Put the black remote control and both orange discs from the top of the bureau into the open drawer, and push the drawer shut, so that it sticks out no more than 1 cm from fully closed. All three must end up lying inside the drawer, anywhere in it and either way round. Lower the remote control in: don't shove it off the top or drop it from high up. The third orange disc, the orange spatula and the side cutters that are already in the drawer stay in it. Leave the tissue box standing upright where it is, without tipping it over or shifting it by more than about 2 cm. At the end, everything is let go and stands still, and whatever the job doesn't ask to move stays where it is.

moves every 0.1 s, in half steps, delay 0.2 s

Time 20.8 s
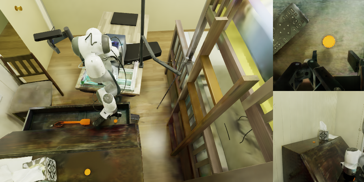C559 R451824380500600500600500507059e437660425

R494390454498500499500
R488398439
R482406426498500499500
R480414414497500497500
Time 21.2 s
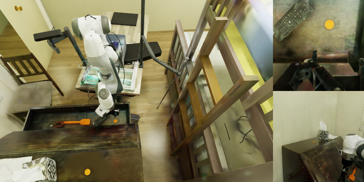C559 R448797370500600498600500507059e436649449

R478420413496500499500
R478420413
R479420411497500500500
R478420407
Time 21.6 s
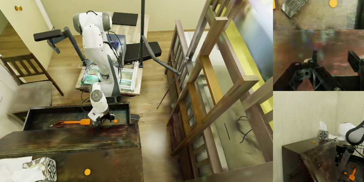C559 R443779351500600494600501507059e436648452

R478424407498500499500
R478422407498500499500
R479420408496498499500
R479422406
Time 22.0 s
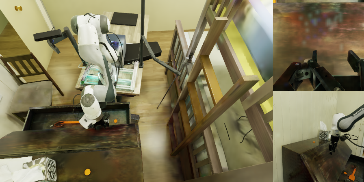C559 R439763335500600492600500506058e434649448

R480426404497500500500
R482440392
R482450385497500500500
R487468376
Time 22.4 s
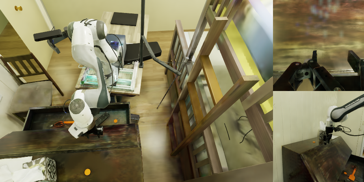C559 R434747315500599489600501507058e430653438

R488480375498502499500
R493494378
R495498383497500500500
R498500408
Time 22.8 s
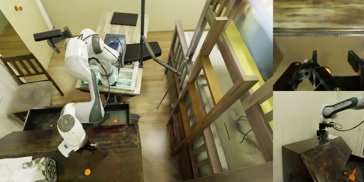C559 R430741287501599487600500507058e426667417

R500500430
R501498467
R502498488
hold
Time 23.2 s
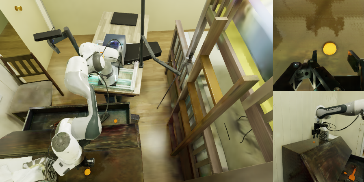C559 R430741273500599486600501507058e426682403

hold
R501504498
hold
hold
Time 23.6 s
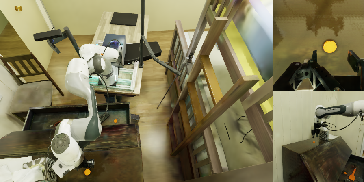C559 R430741273500599486600501507058e427684402

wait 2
R501522493
R503542487
R503556484500500497500
R500552487
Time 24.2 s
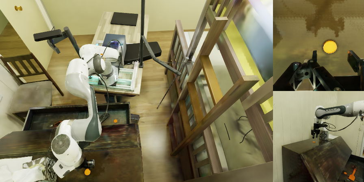C559 R430743272501599486600500507058e427685401

R499534494
R500524497
R501514498
R500512497
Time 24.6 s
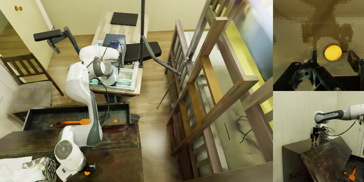C559 R430753270502599486600499507058e426688399

R500506500500500500460
R500502500500500500460
R502500501502500501460
R503502503502500501460
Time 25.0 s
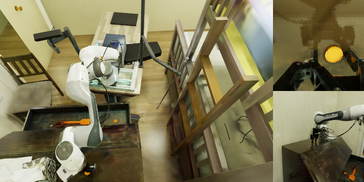C559 R430755269502599486600499507050e426689399

R504504501500500500466
R502504501500500500470
R499504502500500500470
R499504502500500500470
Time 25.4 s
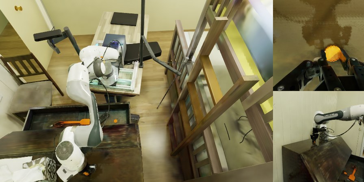C559 R430754269501599486600500507031e426689399

R499504502
R499504502
R499504502
R499504502
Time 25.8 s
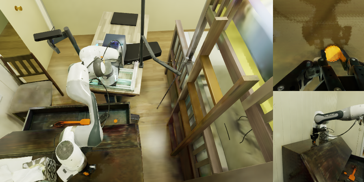C559 R430754269501599486600500507031e426688399

R499482507
R497460513
R496440527
R498438537503500500490
R500470526
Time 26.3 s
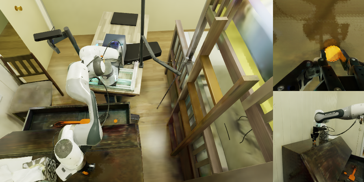C559 R430749271501599485600500507031e426687400

R502494507
R501508498
hold
R500494500
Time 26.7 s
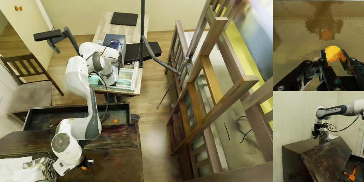C559 R430744275501599487600500507031e426681404

R500496500
hold
hold
hold
